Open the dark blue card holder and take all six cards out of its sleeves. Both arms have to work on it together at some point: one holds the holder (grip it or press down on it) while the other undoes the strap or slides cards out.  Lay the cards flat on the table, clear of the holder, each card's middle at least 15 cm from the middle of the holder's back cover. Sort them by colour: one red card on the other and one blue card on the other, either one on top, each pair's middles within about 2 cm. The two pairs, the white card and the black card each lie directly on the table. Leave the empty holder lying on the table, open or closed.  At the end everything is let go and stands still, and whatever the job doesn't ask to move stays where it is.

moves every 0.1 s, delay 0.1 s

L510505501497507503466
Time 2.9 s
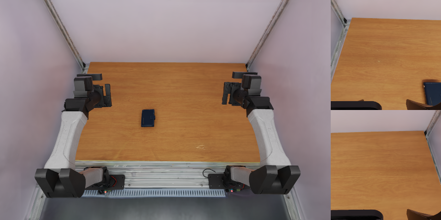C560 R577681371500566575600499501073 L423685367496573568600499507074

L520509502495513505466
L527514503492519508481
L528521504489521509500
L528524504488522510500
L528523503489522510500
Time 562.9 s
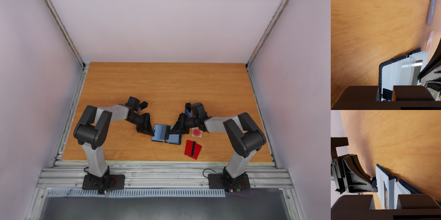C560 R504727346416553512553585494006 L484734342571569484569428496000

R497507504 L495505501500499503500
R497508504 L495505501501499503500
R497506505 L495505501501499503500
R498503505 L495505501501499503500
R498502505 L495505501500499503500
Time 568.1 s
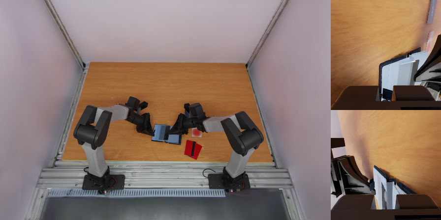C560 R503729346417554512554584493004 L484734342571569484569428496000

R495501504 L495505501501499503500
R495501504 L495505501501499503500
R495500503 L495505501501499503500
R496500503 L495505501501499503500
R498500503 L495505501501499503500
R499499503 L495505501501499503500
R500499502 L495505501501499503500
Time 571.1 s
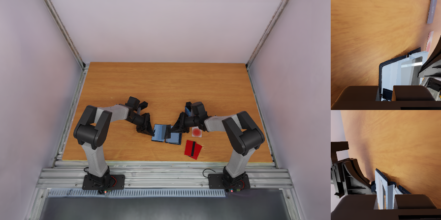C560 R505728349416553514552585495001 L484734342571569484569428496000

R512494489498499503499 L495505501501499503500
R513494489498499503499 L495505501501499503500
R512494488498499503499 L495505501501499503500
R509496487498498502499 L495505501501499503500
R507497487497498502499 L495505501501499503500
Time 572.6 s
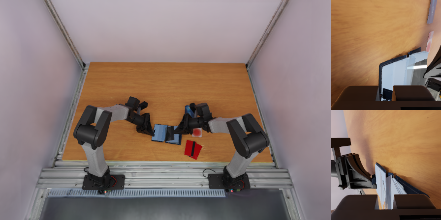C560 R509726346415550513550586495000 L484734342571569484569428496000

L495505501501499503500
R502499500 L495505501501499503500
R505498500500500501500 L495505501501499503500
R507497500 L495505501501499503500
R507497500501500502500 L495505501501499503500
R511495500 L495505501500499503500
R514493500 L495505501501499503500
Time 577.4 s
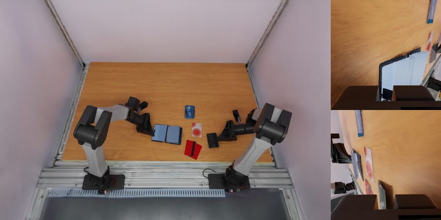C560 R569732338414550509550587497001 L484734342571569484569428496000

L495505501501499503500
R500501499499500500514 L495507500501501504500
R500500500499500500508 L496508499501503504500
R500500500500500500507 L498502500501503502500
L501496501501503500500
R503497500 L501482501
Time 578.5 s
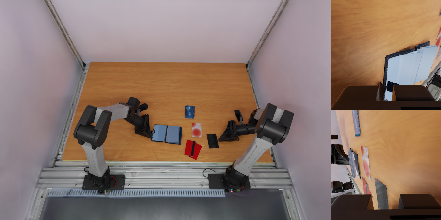C560 R572732338415551508551586497008 L481734338565573478575434499000

R501486502 L510469513508501492500
R497484502 L511469514508501491500
R496482502 L511469514508501491500
R496481503 L510473511507501491500
R496480504503502500500 L507482504503501493500
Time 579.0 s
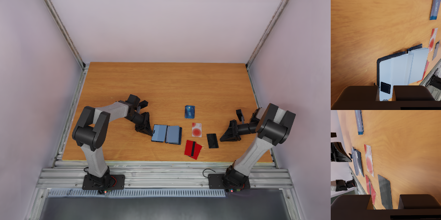C560 R573729337414551507550586496008 L482730341566573482573432495000

R496480505503502500500 L504492499500501496500
R495480505 L502498499
R495481505
R494483504
R494485504
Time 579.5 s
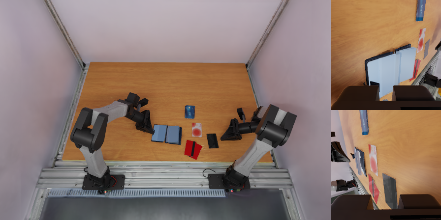C560 R573726337415551508551586497008 L484727342570570482570429493000

R494487504
R495487504
R495487504
R495487504
R496490504
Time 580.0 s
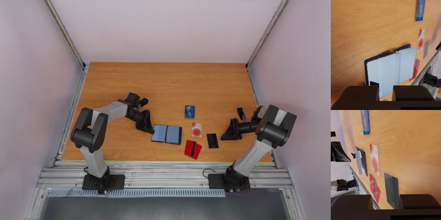C560 R573725337415552508551586497008 L484727342570570482570429493000

R497493504
R498496502
R498498501
hold
hold
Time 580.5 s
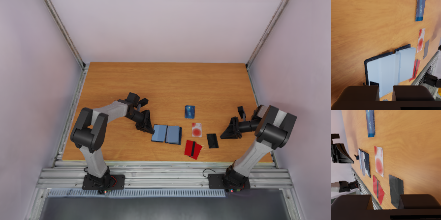C560 R572723338414550510550586497008 L484727342570570482570429493000

hold
hold
R486501494499500498492 L493495503500500500530
R472501489499500496492 L486490506500500500530
R463500484497501496500 L483487508500500500523
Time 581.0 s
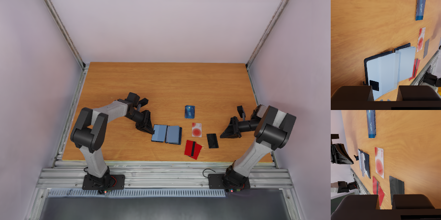C560 R570723339415552510553585500000 L483726341569570481570429494018

R459500480493503498500 L480486511
R458503480492505498500 L479485511
R460503479491505498500 L480485510503500498500
R459504479489506498500 L480484510503500497500
R459508479489507498500 L480483509503501497500
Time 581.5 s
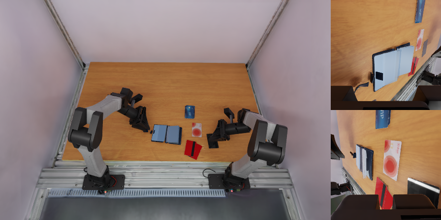C560 R554723334420559512559580506000 L475720344568570481571430496031

R461509478487507498500 L481483509503501497500
R465514478485508497500 L488489508503501497500
R472518482486508496500 L495495505503501498500
R478521484486508495500
R484521485487508494500
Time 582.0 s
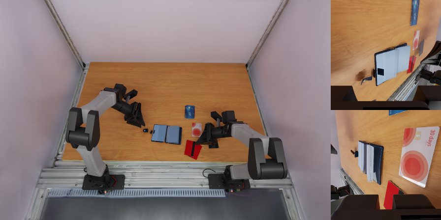C560 R538725330421560513561579504000 L470716347569570482570429493031

R489519487489507494500
R494520490491506494500
R498521493493505495500
R502519493494504496500
R504518491493503496500
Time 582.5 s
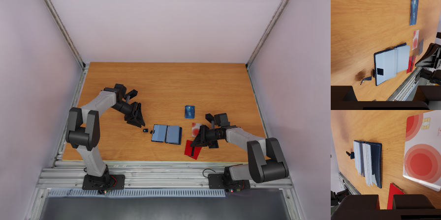C560 R532728329423562513562578498000 L470715347569570482570429492031

R504517491494502496500
R505520491494502495500
R507522490494502494500
R507522489494502494500
R507522490495502494500
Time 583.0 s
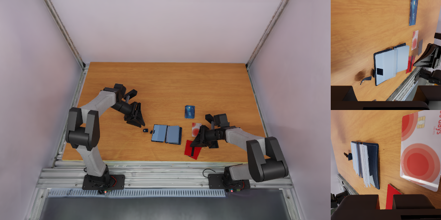C560 R532729328424563513563577496000 L470715347570569482569428493031

R508523490495502494500
R507522490494502494500
R506520490494501495500
R506517491495501495500
R505516491496501496500
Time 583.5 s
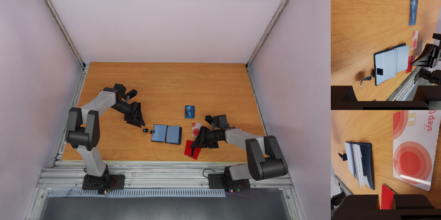C560 R533731328425565513565576494000 L470715347570569482569428493031

R505515492496501496500
R505514491496501496500
R504512492496501497500
R503508495498500498500
R503508495498500498500
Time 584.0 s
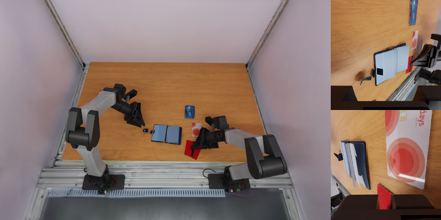C560 R533733327426566512566575493000 L470715347570569482569428493031

R503507496498500497500
R504507496498500497500
R504507496498500497500
R506506495499500497500
R508506494499500497500
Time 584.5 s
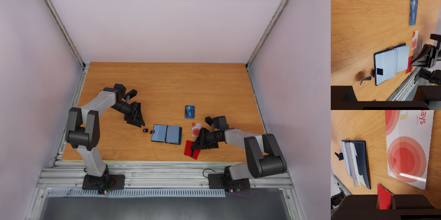C560 R533733327425566512565575492000 L470715347570569482569428493031

R509505494499500497500
R510505492499500497500
R512505493500500497500
R513505493501500496500
R513505494502500496500
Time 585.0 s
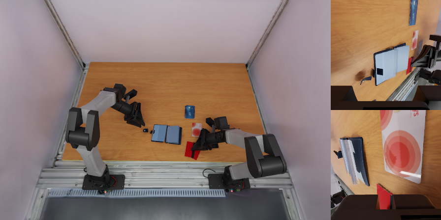C560 R534733325425565510565576490000 L470715347570569482569428493031

R513504495503500496500
R513504496503500496500
R513504496503500496500
R511504498503499496500
R509504500503499496500
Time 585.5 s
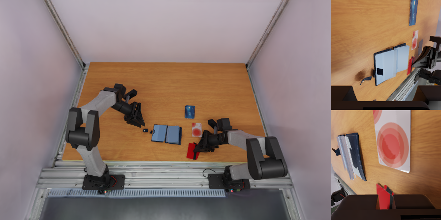C560 R537733322425565509564576489000 L470715347570569482569428493031

R507502501504499497500
R506500502504500498500
R506498502503500499500
R505496502504500500500
R506488503504500499500
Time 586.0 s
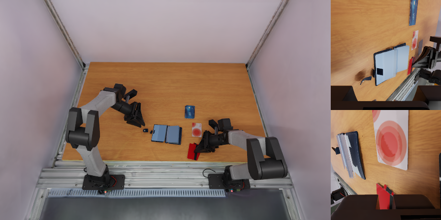C560 R538733322425565509564576490000 L470715347570569482569428493031

R505481503504500499500
R504474508506500500500
R502468515509500502500
R501472520510500502500
R500479520510500502500
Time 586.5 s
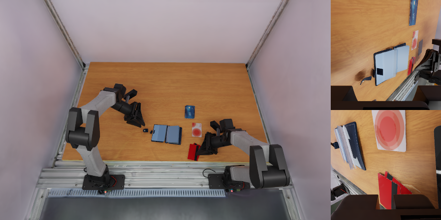C560 R539729318426567506566574486000 L470715347570569482569428493031

R500484516508500502500
R500486514507500502500
R500486515508500502500
R500486515508500502500
R500488513507500502500
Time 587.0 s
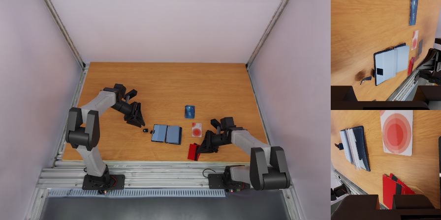C560 R539727320426567508566574489000 L470715347570569482569428493031

R499492507503500502500
R499496502
R498497500
R499498500
hold
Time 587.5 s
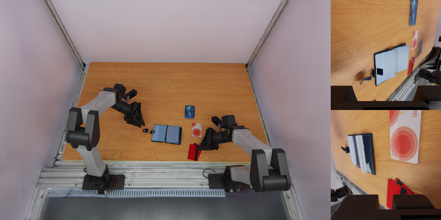C560 R540725323426566511566575492000 L470715347570569482569428493031

hold
hold
hold
hold
R513494502500500500530
R526487504500500500530
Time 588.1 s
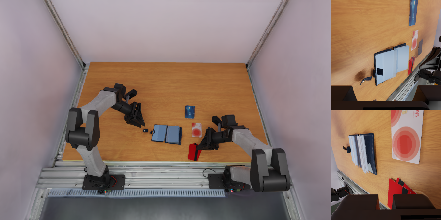C560 R540724322425565510565576491003 L470715347570569482569428493031

R530487508504499500523
R532488509507496500500
R535487507506495499500
R533490507507495499500
R535491508508494498500
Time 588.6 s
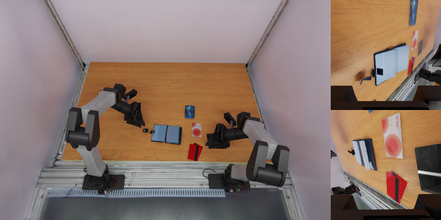C560 R553715324424565511563576485030 L470715347570569482569428493031

R535492505506494498500
R534494505505494497500
R524500503505494496500
R520502501503494496500
R519501498501495497500
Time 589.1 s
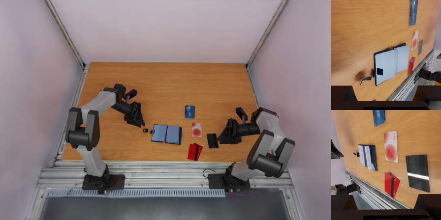C560 R564709328424563514562578491030 L470715347570569482569428493031

R519501499500497497500
R517502499500497497500
R514502498499497498500
R512502498498497498500
R511503498498497498500
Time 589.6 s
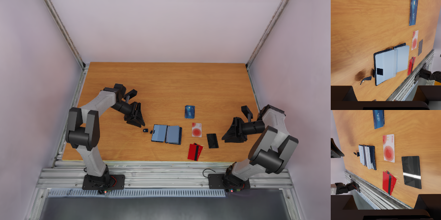C560 R570707328424563514563577493030 L470715347570569482569428493031

R511502498498497498500
R511502497498498498500
R509503497498498498500
R506505497498498498500
R504506497497497499500
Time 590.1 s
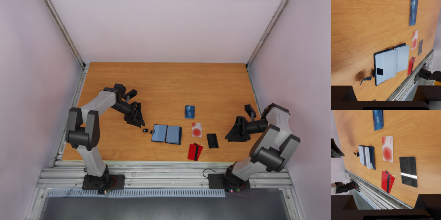C560 R573705329424564514564577494030 L470715347570569482569428493031

R503506496497498499500
R502505496497498499500
R502505496497498499500
R501504497497499499500
R501503497
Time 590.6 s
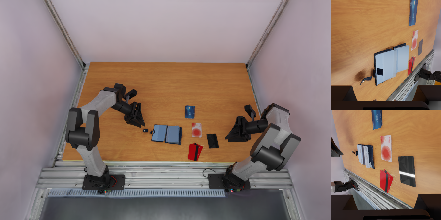C560 R574706329424564512564577494030 L470715347570569482569428493031

R500502498
hold
hold
hold
hold
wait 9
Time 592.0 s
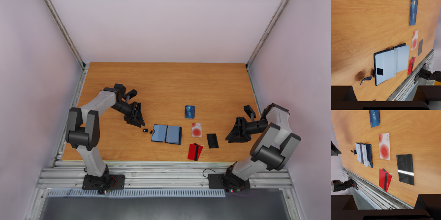C560 R574707328425565511565576493030 L470715347570569482569428493031

done
